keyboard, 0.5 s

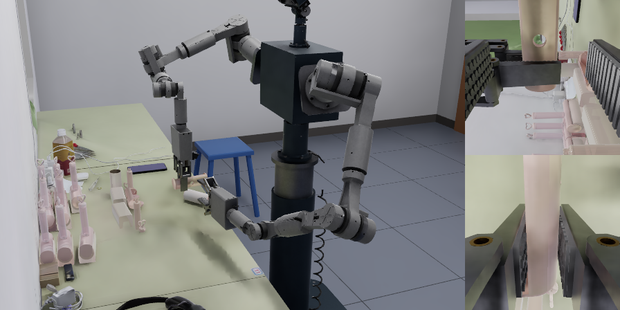R -164 711 1656, -1 100 1, 40 1 -92, 15. L -98 707 1603, -48 0 88, 0 100 -1, 56. Base. Camera 846, 0 34 94, 100 0 0

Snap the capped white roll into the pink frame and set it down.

R> d7 r1 s5 q4 x5 L> z2
